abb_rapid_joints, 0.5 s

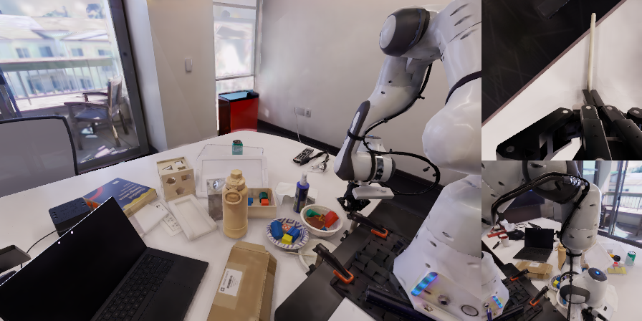R joints -46 49 -1 -135 2 181 -10, 284 -307 13, -5 4 -100, 64 77 0, 4. Camera 44 530 667, 65 -60 -48, -67 -74 1
MoveAbsJ [-45.9,48.9,-1.0,-135.2,2.4,181.0,-10.4], vmax, fine, tool0;
g_MoveTo 3.8;

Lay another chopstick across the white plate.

MoveAbsJ [-45.3,41.7,-1.3,-139.7,2.5,178.3,-10.2], vmax, fine, tool0;
g_MoveTo 0.4;
